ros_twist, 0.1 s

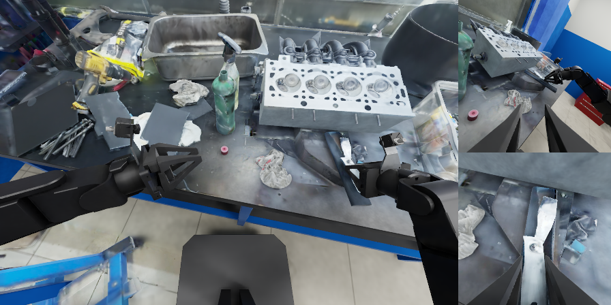R 408 -307 98, 68 11 -73, 16 -99 0, 28. L 383 96 216, 39 -92 -6, -81 -37 45, 29. Base. Camera 219 24 515, 50 0 -87, 0 -100 -1

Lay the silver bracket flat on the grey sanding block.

right_twist: {linear: {x: -0.002, y: 0.016, z: -0.011}, angular: {x: 0.06, y: 0.01, z: -0.02}}
right_gripper: {position: 0.050}
left_twist: {linear: {x: 0.000, y: 0.000, z: 0.000}, angular: {x: 0.00, y: 0.00, z: 0.00}}
left_gripper: {position: 0.030}
cmd_vel: {linear: {x: 0.000, y: 0.000}, angular: {z: 0.00}}
